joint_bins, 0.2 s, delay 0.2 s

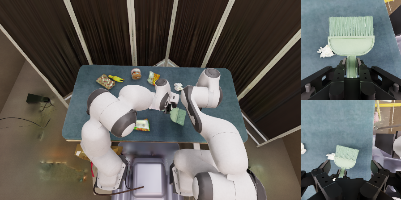R joints 1 -41 -1 -153 -1 113 44, 334 -255 311, 2 -1 -100, -100 -1 -2, 85. L joints -40 9 -1 -137 -27 150 39, 379 -118 125, -6 -25 -97, -97 23 0, 21. Camera -183 8 1253, 49 1 -87, 6 -100 2

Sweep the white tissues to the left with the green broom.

128 128 128 128 128 128 128 255 126 140 134 150 141 118 107 1
